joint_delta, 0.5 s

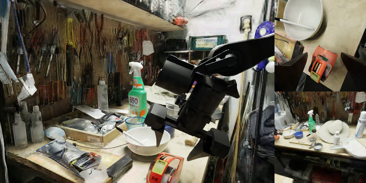R joints 15 107 88 -49 17 88, 438 64 67, 43 -19 -88, -89 -26 -37, 75. Camera 323 474 290, 45 -87 -19, -89 -46 -1

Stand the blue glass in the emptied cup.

R461590684468578167474
